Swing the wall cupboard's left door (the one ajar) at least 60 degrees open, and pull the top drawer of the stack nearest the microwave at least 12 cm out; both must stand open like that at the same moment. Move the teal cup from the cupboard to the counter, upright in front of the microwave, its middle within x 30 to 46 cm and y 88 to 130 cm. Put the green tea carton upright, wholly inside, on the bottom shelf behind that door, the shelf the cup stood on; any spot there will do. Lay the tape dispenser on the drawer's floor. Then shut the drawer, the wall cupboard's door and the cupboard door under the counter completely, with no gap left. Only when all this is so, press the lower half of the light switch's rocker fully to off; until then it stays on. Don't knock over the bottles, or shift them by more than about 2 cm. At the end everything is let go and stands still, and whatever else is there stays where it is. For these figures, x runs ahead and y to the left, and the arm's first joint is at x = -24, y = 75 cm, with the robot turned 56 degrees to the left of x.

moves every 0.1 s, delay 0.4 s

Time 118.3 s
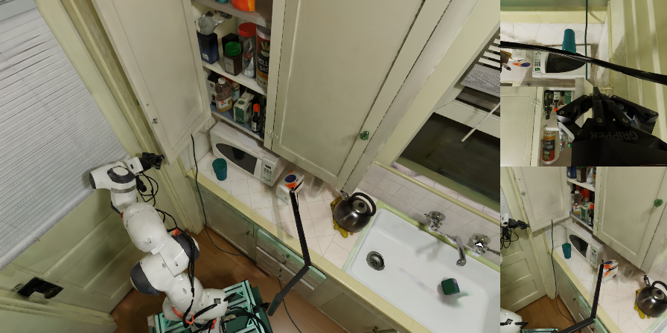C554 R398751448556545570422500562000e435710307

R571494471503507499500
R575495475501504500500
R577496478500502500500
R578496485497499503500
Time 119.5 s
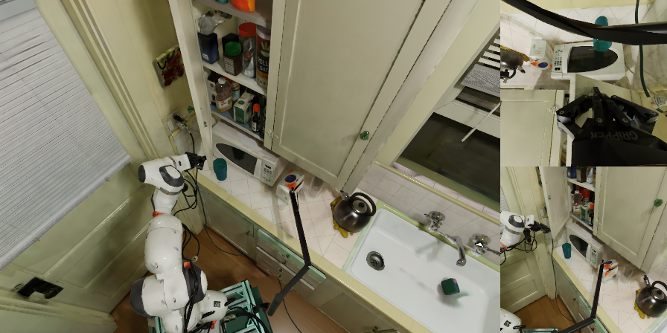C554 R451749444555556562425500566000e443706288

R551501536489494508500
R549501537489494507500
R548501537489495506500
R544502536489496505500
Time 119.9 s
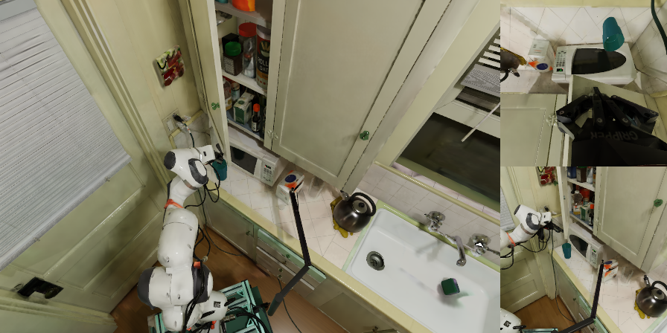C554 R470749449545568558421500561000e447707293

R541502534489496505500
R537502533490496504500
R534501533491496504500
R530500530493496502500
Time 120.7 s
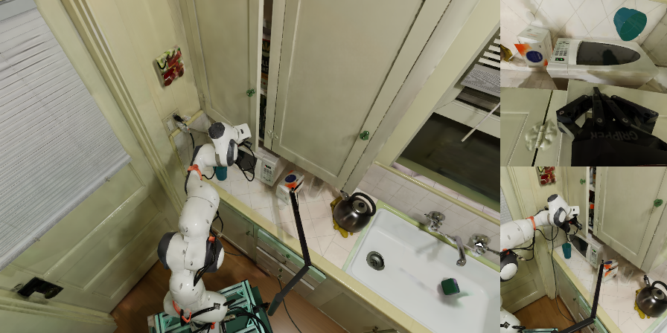C554 R498750468529581551414499551000e454713319

R502500505497501501500
R502500503497501501500
R503500505
R503500505
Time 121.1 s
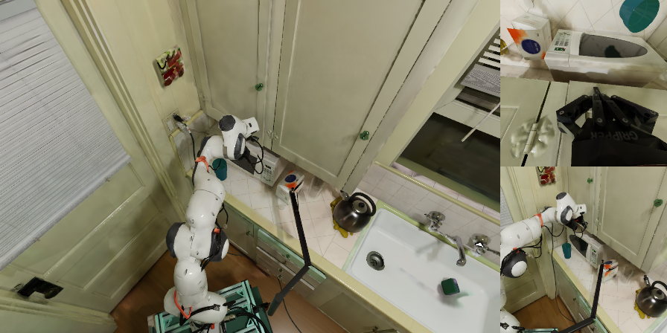C554 R505749475527582550412499548000e457717328

R503500505
R503500505
R503500505
R503500505
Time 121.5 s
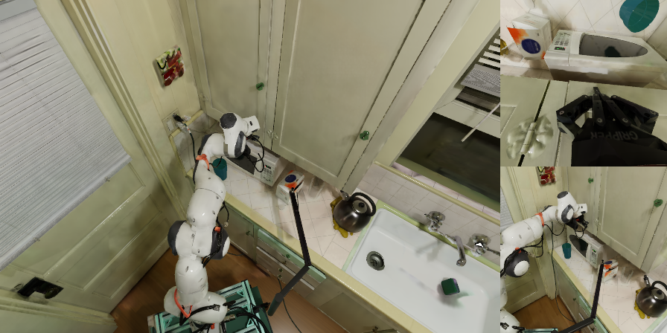C554 R505749476526583548412500548000e457719330

R503500505
R503500505
R503500505
R490497494
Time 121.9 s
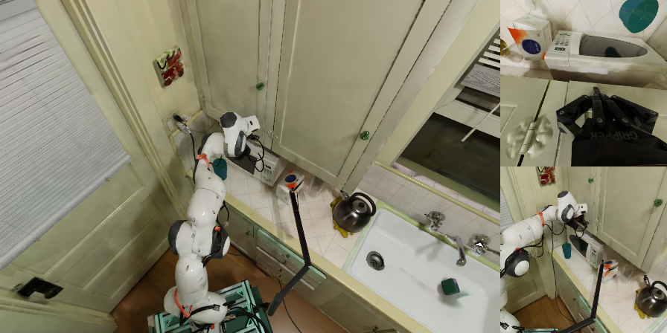C554 R505749476526584548412500548000e457719330

R476494483
R452490472502496499500
R432487459504492499500
R416487456508485499500
R409489455511479499500
R408493459513473498500
R408498462514470498500
R410500466514468498500
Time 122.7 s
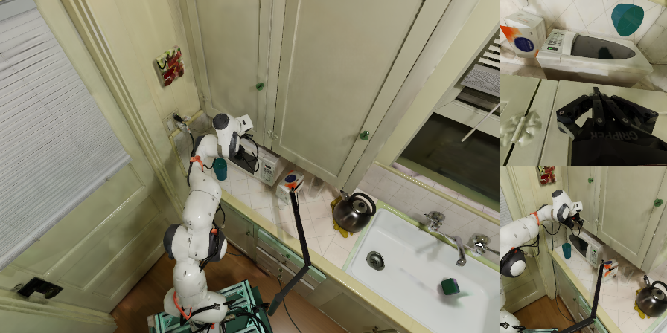C554 R493745475523581553409498542000e455716324

R410500470515468498500
R411499477514470498500
R411498483513473498500
R413499495510478498500
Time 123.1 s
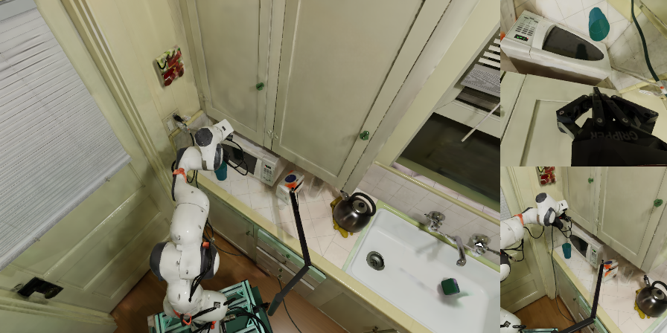C554 R465739471507571570401495515000e450709309

R415499505508482498500
R424501515505488499500
R431502524502493499500
R453502521501497500500
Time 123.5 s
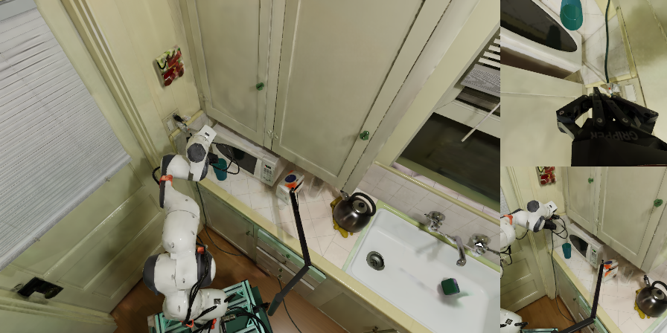C554 R438736469484559579402497483000e447708302

R473501516
R488501509
R495499503
R495499499
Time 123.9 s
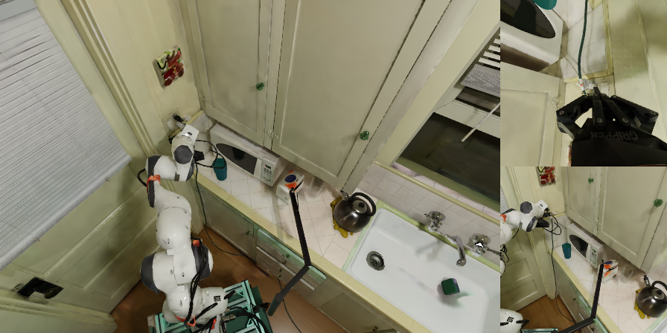C554 R416736472475554580405500470000e445708305

R495500498
R496501498
R496502498
R497502498
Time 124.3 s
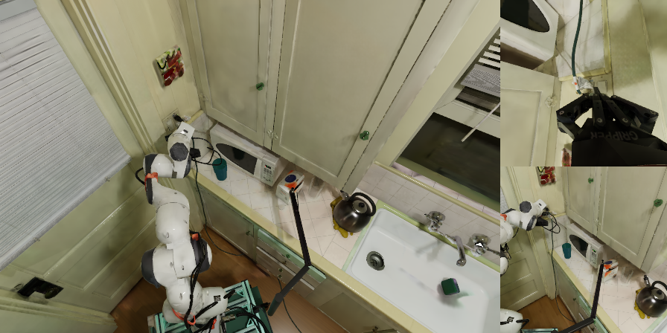C554 R412736476474553581405501469000e444709310

R498502498
R499502498
R500502499
R501502499
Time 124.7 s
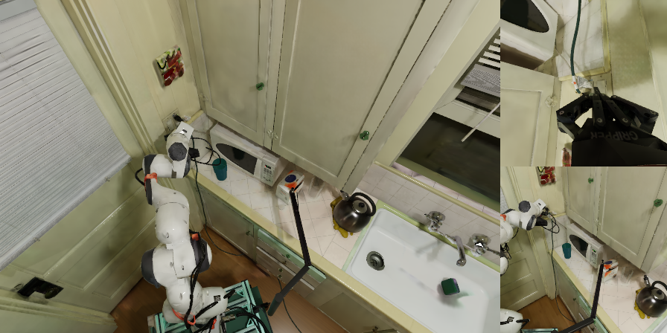C554 R412736475475554581405500470000e444709310

R501502499
R501501499
R501501499
hold
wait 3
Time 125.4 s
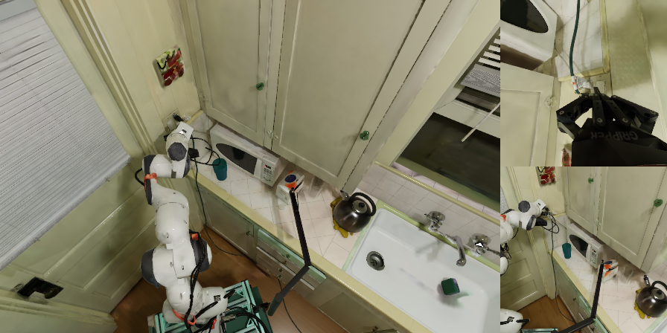C554 R411736475475554580405500470000e444709310

R495506506
R490514514
R484521522
R481524529
R481520532
R483515532
R487507526503501501500
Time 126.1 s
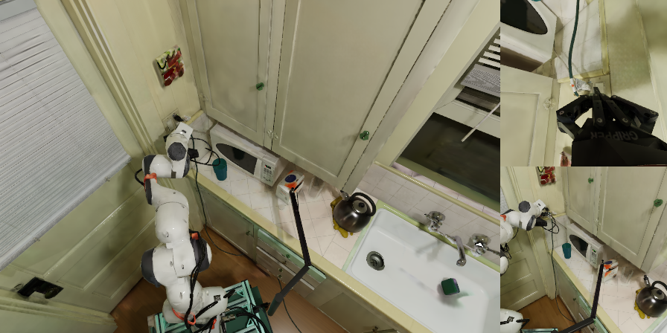C554 R410739476475555579405500470000e443710311

R490500521503501501500
R492495516504501501500
R492493514504501501500
R492494512503501501500
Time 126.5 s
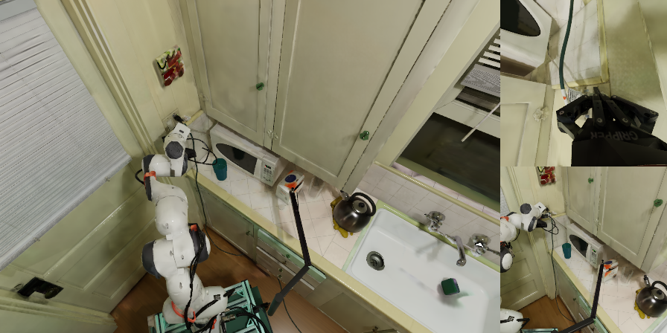C554 R405747482475557578405500469000e442712318

R492495513503501501500
R493496513503501501500
R493497513502501501500
R495497511
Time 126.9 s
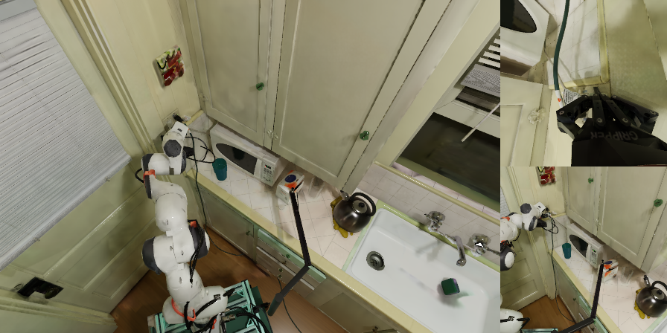C554 R402747485475557578405500469000e440714321

R497497509
R498497508
R498497507
R498498506
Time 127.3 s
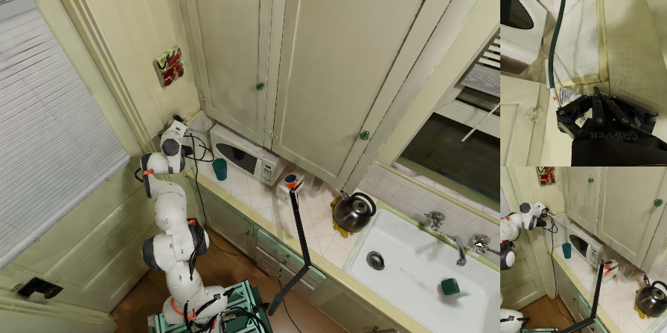C554 R400747486475556579405501469000e440715323

R498498506
R497498505
R497498505
R497498504
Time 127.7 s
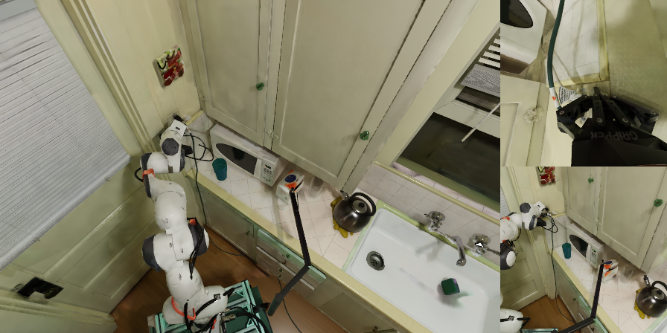C554 R400747487475556579405501469000e440715324

R497498504
R496498503
R496498503
R496498503
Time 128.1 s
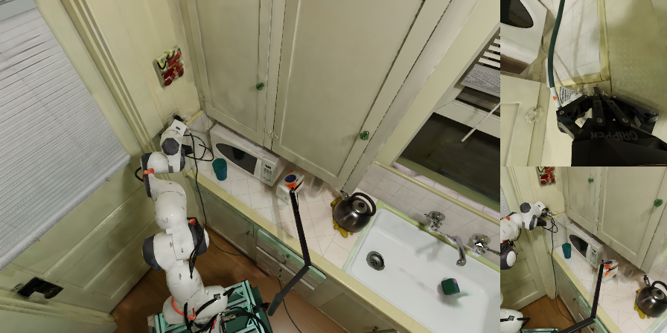C554 R401746487475556579405500470000e440715324

R506495489
R517491476
R526482453502503501540
R534476430501505500540
R536475416499506500540
R535477409498507499540
R528490426497506499540
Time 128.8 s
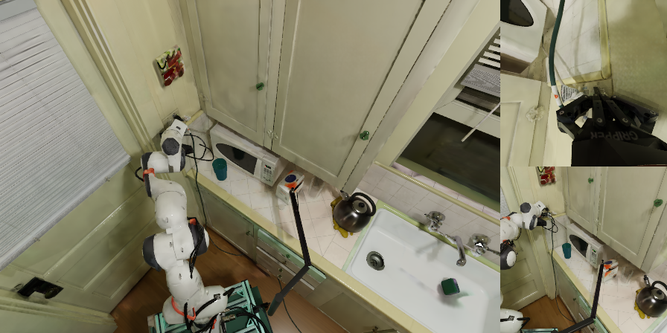C554 R402745488475555580404500471002e440714322

R521504446496504499540
R515514464496502499540
R512517476496501499539
R511515481496501499530
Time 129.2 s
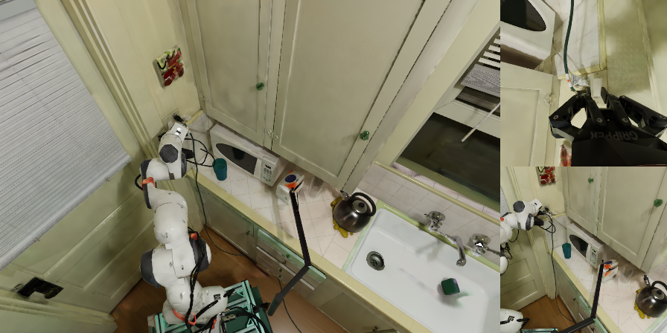C554 R408733473479552583403500476036e444709308

R510512483497501499521
R509509484498501499512
R506507487
R503505491
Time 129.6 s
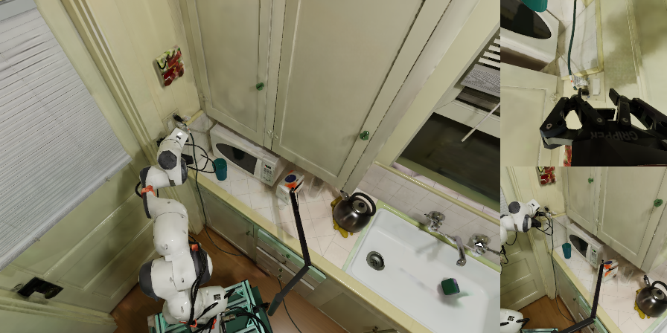C554 R410733466481552583403499477073e446707300

R501503496
hold
R499501502
R499500503
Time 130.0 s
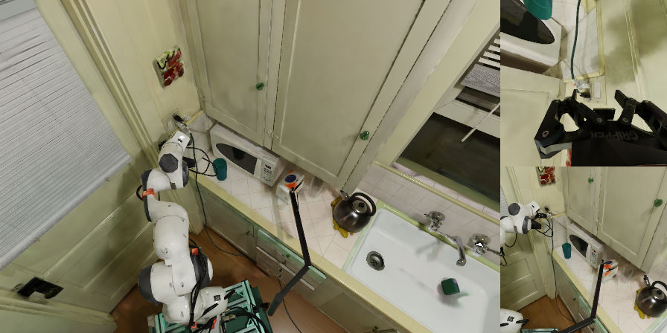C554 R412735462482554582402500478089e446707297

R500500504
R500499504
R500499504
R499499504
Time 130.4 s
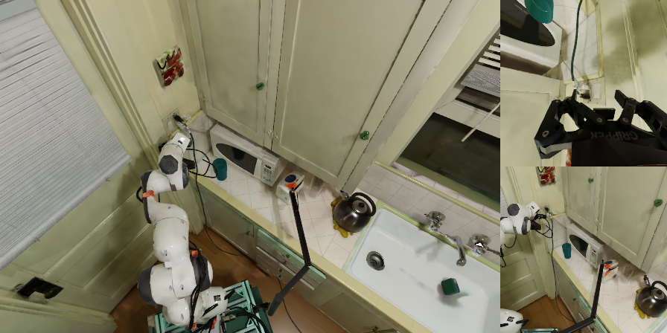C554 R413736461482554582402500478089e446707295

R499499504
R499499504
R499499504
R499499504
R499499503
R499499502
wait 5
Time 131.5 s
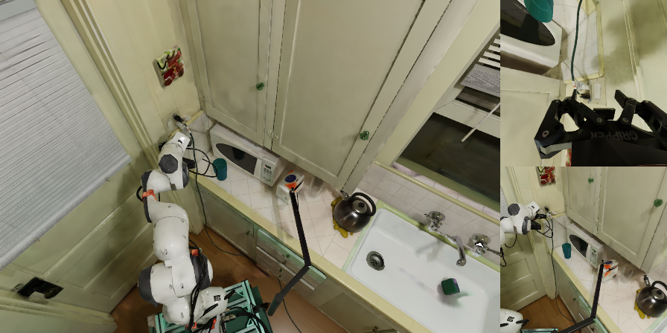C554 R412735462482554582402500479089e446707296

hold
hold
hold
hold
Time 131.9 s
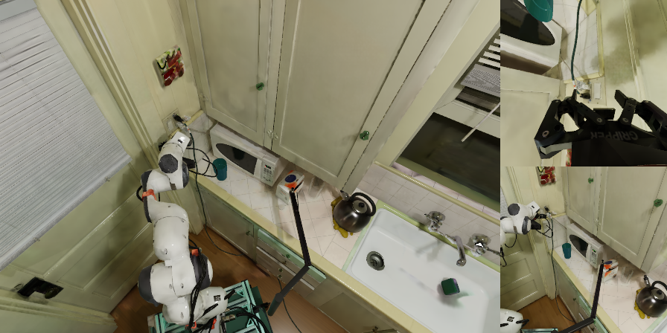C554 R412735462482554582402500479089e446707296

hold
hold
hold
hold
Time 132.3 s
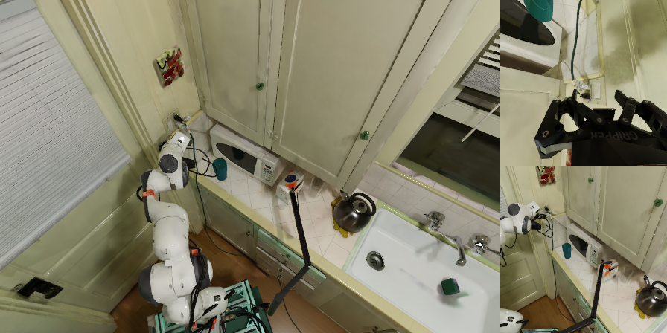C554 R412735462482554582402500479089e446707296

hold
hold
hold
hold
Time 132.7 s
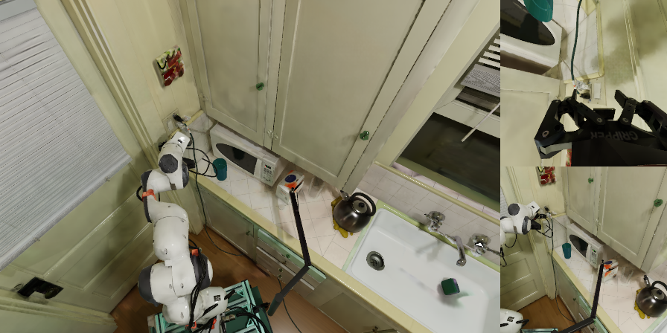C554 R412735462482554582402500478089e446707296

done
